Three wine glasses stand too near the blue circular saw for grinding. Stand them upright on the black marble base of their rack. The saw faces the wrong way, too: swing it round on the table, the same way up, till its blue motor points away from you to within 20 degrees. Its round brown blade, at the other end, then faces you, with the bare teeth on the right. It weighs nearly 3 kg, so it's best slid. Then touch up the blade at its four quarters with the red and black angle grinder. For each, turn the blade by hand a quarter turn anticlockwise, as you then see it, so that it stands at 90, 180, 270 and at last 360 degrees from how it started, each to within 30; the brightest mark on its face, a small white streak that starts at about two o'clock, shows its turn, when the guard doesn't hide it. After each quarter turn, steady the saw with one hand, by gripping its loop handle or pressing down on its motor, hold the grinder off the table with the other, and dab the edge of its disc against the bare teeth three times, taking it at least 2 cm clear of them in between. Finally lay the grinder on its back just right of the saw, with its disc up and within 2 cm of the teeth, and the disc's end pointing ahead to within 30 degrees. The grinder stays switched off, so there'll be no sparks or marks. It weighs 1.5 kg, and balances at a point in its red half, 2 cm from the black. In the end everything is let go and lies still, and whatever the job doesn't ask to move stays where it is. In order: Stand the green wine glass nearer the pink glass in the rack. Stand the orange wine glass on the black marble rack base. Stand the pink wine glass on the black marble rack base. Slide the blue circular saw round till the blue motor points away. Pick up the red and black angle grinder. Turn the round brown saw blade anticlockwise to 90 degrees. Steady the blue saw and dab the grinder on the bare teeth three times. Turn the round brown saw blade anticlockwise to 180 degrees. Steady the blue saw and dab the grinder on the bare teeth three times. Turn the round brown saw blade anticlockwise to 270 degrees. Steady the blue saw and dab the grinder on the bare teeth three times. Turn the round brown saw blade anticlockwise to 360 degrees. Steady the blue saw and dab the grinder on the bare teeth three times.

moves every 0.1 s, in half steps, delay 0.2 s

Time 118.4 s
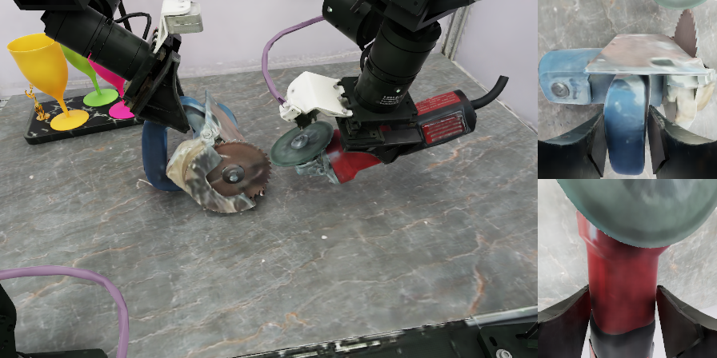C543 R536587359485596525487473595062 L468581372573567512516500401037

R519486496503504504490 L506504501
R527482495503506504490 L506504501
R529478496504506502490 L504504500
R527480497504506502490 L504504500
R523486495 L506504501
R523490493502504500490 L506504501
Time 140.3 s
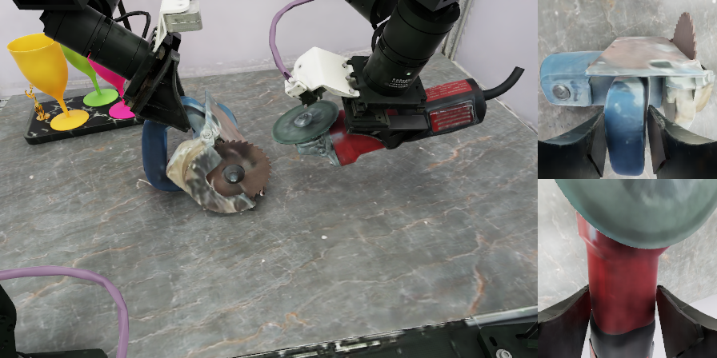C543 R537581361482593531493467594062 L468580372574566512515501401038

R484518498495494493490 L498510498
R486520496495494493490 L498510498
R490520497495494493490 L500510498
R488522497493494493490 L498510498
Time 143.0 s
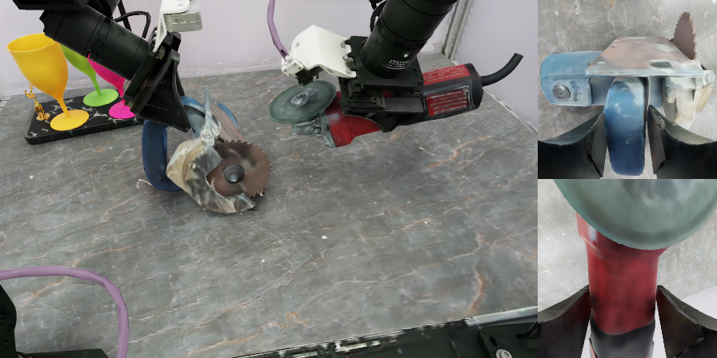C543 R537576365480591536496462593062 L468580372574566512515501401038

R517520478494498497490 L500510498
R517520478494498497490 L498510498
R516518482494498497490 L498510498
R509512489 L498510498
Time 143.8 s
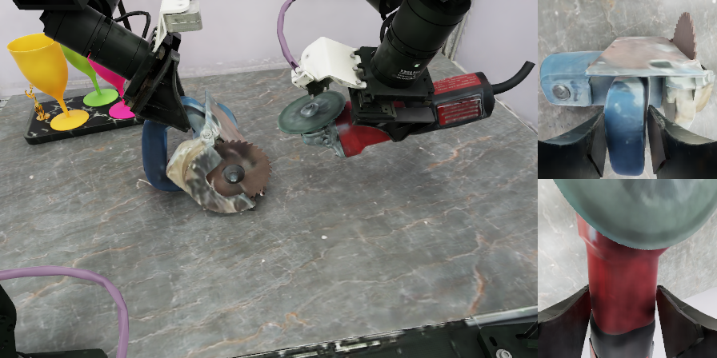C543 R540579362482592534496465593062 L468580372574566512515501401038

L500510498
L498510498
L498510498
R494506497498500498490 L498510498
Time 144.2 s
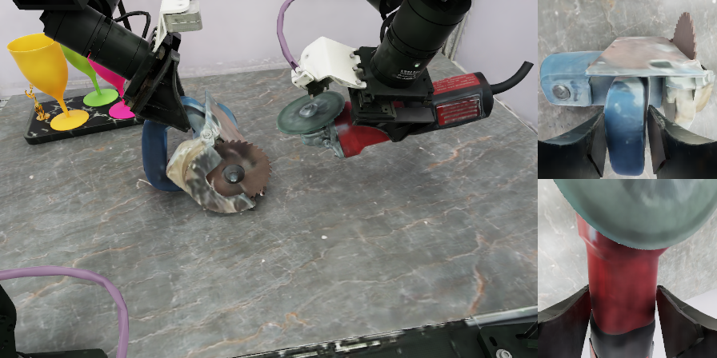C543 R539579362481592534495465593062 L468580372574566512515501401038

R492510497496498498490 L500510498
R489514495 L498510498
R487518494495496495490 L498510498
R483522492493496495490 L500510498
R481526492493494495490 L498510498
R481530492491494493490 L498510498
R481534492489494493490 L500510498
R483536494489496493490 L498510498
R480534496491494493490 L498510498
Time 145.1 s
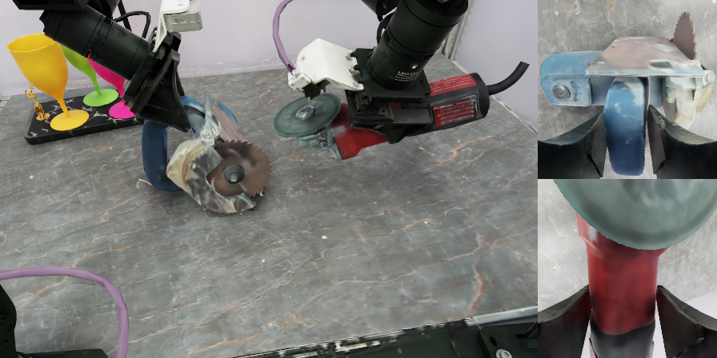C543 R538579361481592533493465593062 L468580372574566512515501401038

R478532497491494493490 L500510498
R478528499493496493490 L500510498
R476528501493496493490 L498510498
R473524503493496495490 L498510498
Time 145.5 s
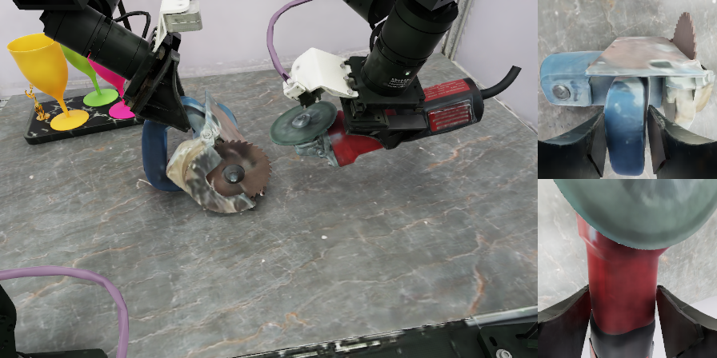C543 R536581360482593530491468594062 L468580372574566512515501401038

R475520505495496495490 L498510498
R473516509495496495490 L500510498
R471514508497496496490 L498510498
R471512508496496498490 L498510498
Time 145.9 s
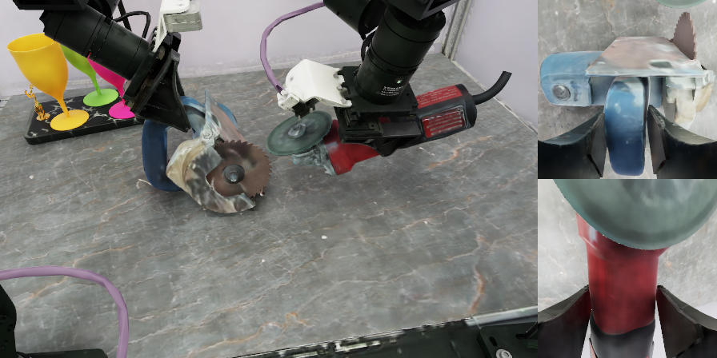C543 R535584360483595528489470595062 L468580372574566512515501401038

R469508510496496498490 L500510498
R500500500500500500490 L498510498
L498510498
L498510498
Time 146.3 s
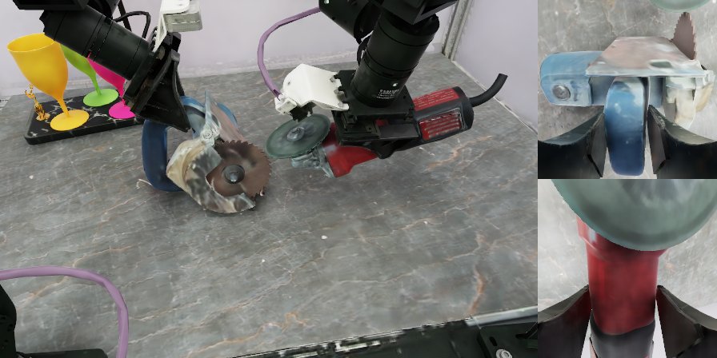C543 R535585360484595527488471595062 L468580372574566512515501401038

R499502496 L498510498
R513494494500502500490 L498510498
R523488493502504502490 L500510498
R531484492502506502490 L498510498
R533486494502506502490 L498510498
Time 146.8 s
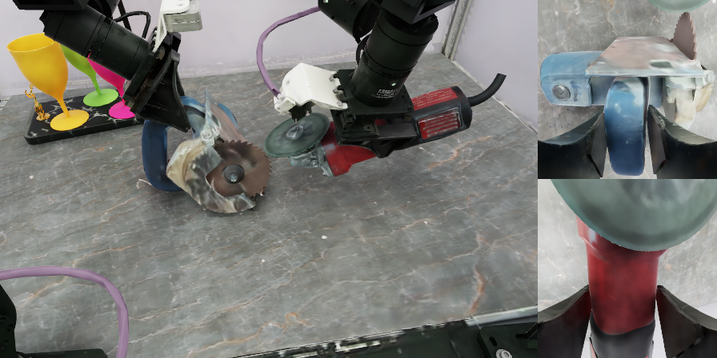C543 R535585360483595528488470595062 L468580372574566512515501401038

R533490496502506500490 L498510498
R529496494498506498490 L498510498
R527500493498506498490 L498510498
R525498495498506498490 L500510498
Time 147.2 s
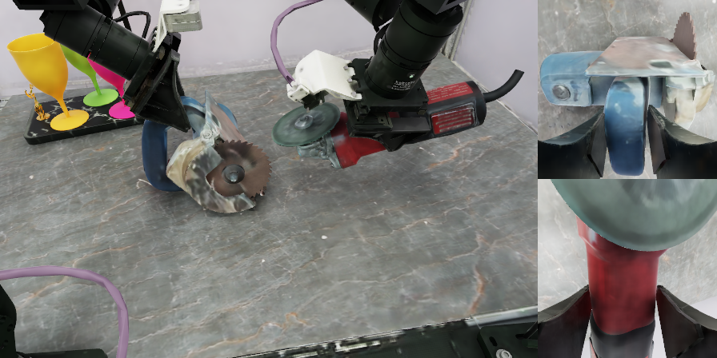C543 R538581360481593531491467594062 L468580372574566512515501401038

R525498495 L498510498
R525496495498506500490 L498510498
R519500494 L498510498
R513504496 L498510498
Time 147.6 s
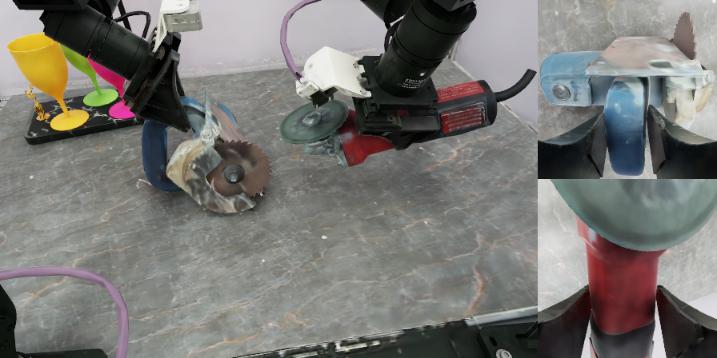C543 R540580359481593532493466594062 L468580372574566512515501401038

R509508495 L498510498
R507510495 L498510498
R506510497 L500510498
R506508497 L498510498
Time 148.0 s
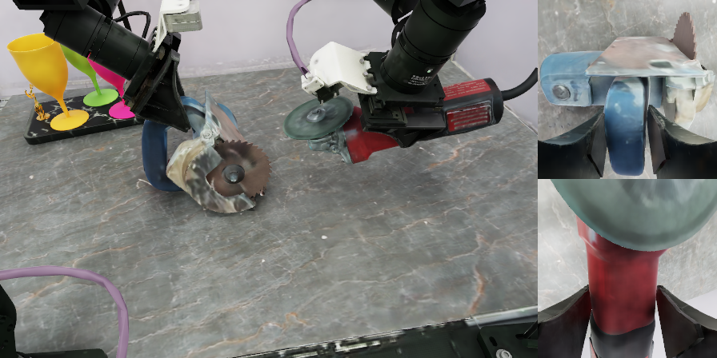C543 R542579359481593533495466594062 L468580372574566512515501401038

R506508497 L498510498
R506506499 L500510498
R504506499 L500510498
R502506498 L500510498
R500504500 L498510498
R500504500 L498510498
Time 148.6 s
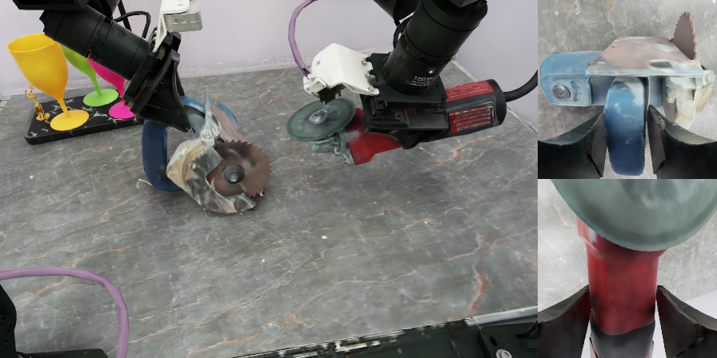C543 R543580359482593532495467594062 L468580372574566512515501401038

R494508501498498498490 L500510498
R488510502 L498510498
R483512504499496496490 L498510498
R479514505497496496490 L498510498
R477514507499496496490 L498510498
R471510508500494498490 L498510498
R469502510502494498490 L498510498
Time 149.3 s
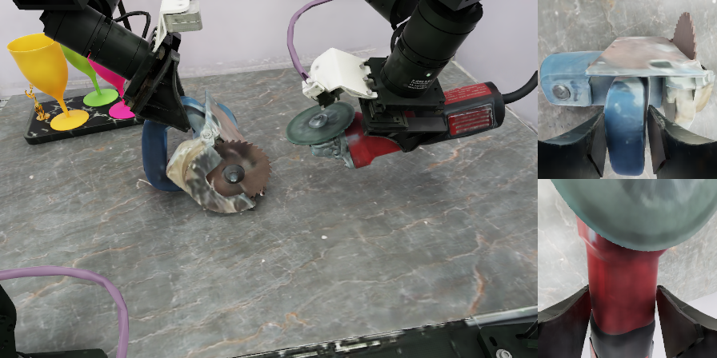C543 R542581359483594530494469595062 L468580372574566512515501401038

R466500514 L498510498
R466500516504496499490 L500510498
R465496520 L500510498
R467492520506498501490 L498510498
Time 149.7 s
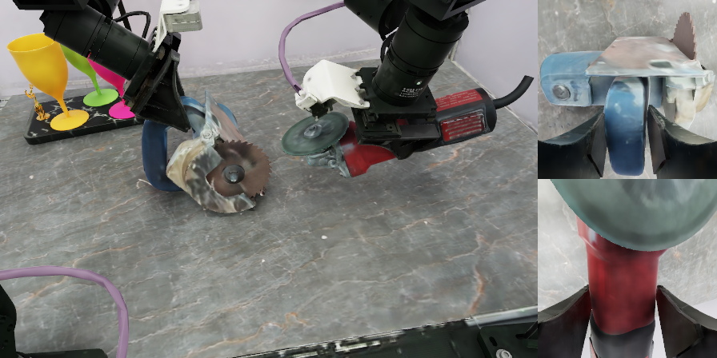C543 R541584358484595527492471595062 L468580372574566512515501401038

R467488522506498501490 L498510498
R465486524506498501490 L498510498
R467484522506498501490 L500510498
R467484520506498501490 L498510498
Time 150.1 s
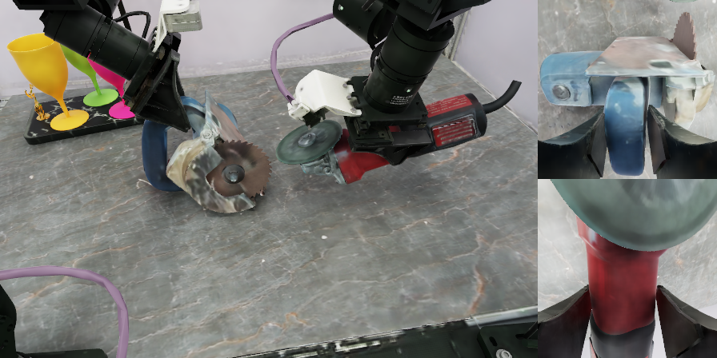C543 R539586358485596525489473596062 L468580372574566512515501401038

R468486518506498501490 L500510498
R470486516 L498510498
R470488516504498500490 L498510498
R466488518504496500490 L498510498
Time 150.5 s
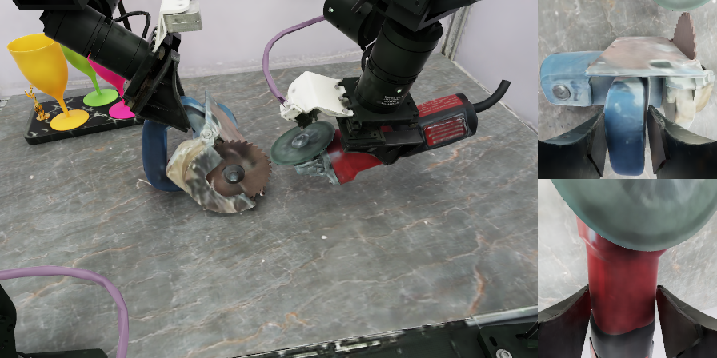C543 R536587359485596524488474596062 L468580372574566512515501401038

R500500500500500500490 L500510498
R500500500 L500510498
L498510498
R494498497 L498510498
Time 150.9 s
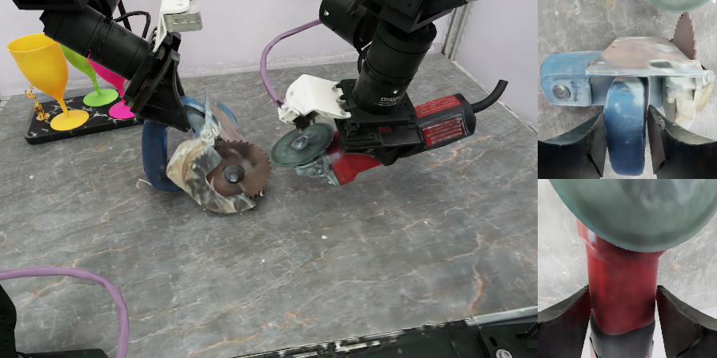C543 R537588359487596524487475596062 L468580372574566512515501401038

R508490497502502502490 L500510498
R519484496503504504490 L498510498
R527478495505506505490 L498510498
R529474494505506505490 L500510498
R529472494506504503490 L498510498
R525476495504504502490 L500510498
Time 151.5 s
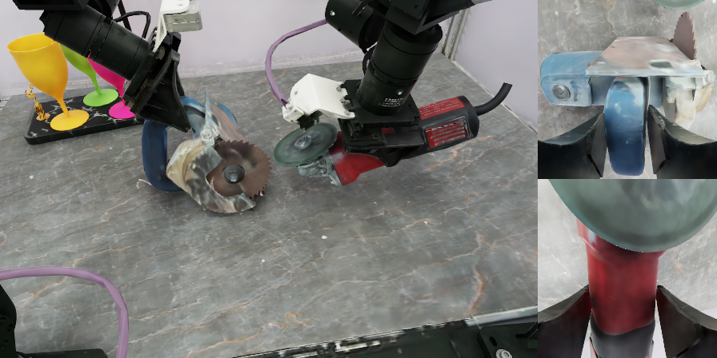C543 R538588359485596524489474596062 L468580372574566512515501401038

R525482491 L498510498
R526486489502504500490 L498510498
R526486487 L498510498
R524484489 L498510498
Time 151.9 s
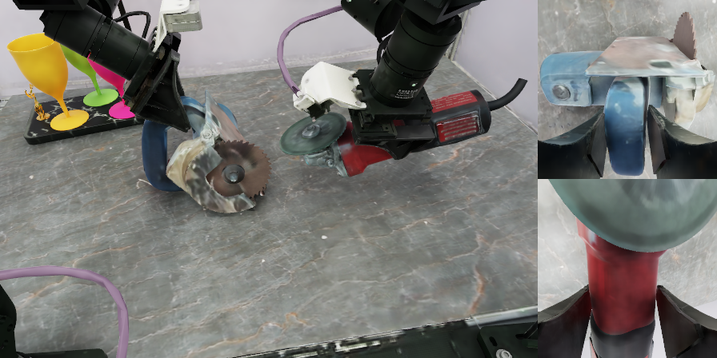C543 R540585360484595527492471595062 L468580372574566512515501401038

R517484492 L500510498
R513486496 L500510498
R509490495 L498510498
R507490493 L498510498
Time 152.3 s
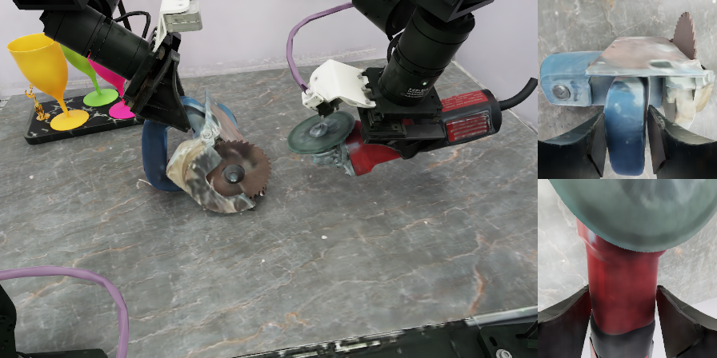C543 R543584359484595528493471595062 L468580372574566512515501401038

R507490495 L498510498
R507490495 L500510498
R507492495 L500510498
R504494497 L498510498
R502496498 L498510498
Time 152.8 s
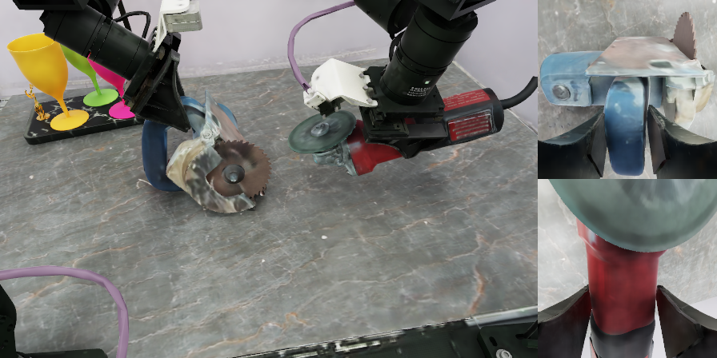C543 R543584359484595528493471595062 L468580372574566512515501401038

L500510498
L498510498
L500510498
L498510498
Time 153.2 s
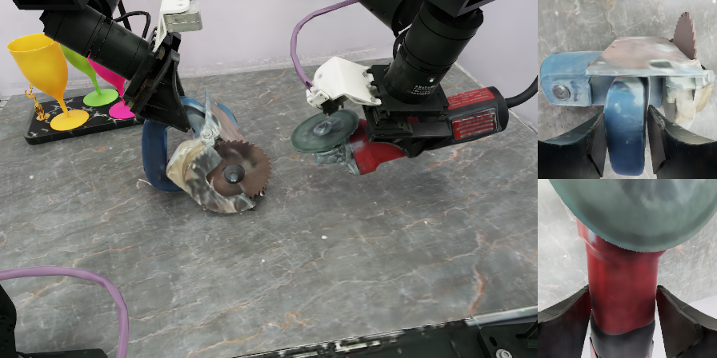C543 R544583358484595528493471595062 L468580372574566512515501401038

R508500499 L500508498498500502533
R519498496500496500490 L500508498498500502533
R544494485500490498490 L498506498498500502532
R565492476500484496490 L498498504
R581492466501478494490 L494482503
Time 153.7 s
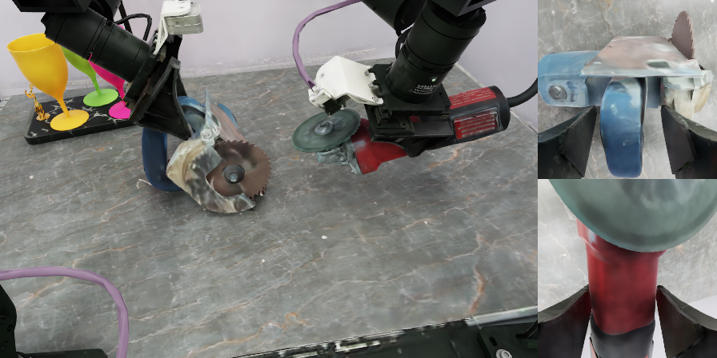C543 R545583358484595528493471595062 L468581371574566511515500401067

R586494460497474492490 L492466503500498504500
R575498463495472491490 L490436503
R562502467495472493490 L487406504501498506500
R545506475495472495490 L488398502501498506500
